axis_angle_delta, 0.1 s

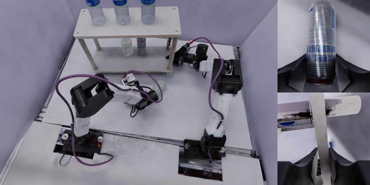R 487 -117 83, 34 92 -19, -8 -18 -98, 20. L 272 97 19, 73 44 -53, 52 -85 2, 49. Camera -138 25 828, 46 2 -89, 8 -100 2

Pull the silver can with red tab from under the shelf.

right position: 0.0 0.0 0.0; rotation: -0.27 -0.96 -0.10 0.1; gripper: 0.0
left position: -0.5 0.6 -0.4; rotation: 0.89 0.46 0.00 1.8; gripper: 2.3
